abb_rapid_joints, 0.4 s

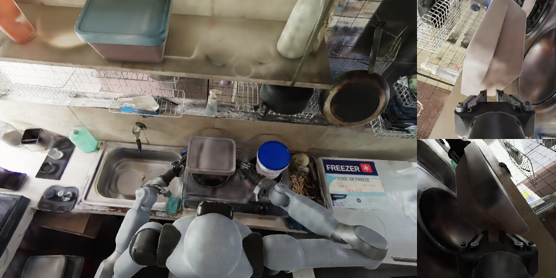R joints 15 8 -75 127 12 4 5, 455 -94 238, 66 72 -21, 50 -22 84, 21. L joints 87 -57 -40 -128 31 -16 19, 451 143 238, 80 -60 -5, -25 -26 -93, 20. Camera -81 17 1282, 53 3 -85, 8 -100 2
T_ROB_R: MoveAbsJ [15.1,7.9,-74.5,127.1,11.9,3.7,5.3], vmax, fine, tool0;
T_ROB_R: g_MoveTo 20.6;
T_ROB_L: MoveAbsJ [87.1,-57.0,-40.1,-127.9,30.6,-15.8,19.4], vmax, fine, tool0;
T_ROB_L: g_MoveTo 20.2;

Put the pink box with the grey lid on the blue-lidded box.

T_ROB_R: MoveAbsJ [15.1,8.2,-74.5,127.8,11.5,4.3,5.9], vmax, fine, tool0;
T_ROB_R: g_MoveTo 19.6;
T_ROB_L: MoveAbsJ [87.1,-56.9,-39.6,-128.3,30.4,-16.4,19.4], vmax, fine, tool0;
T_ROB_L: g_MoveTo 19.8;
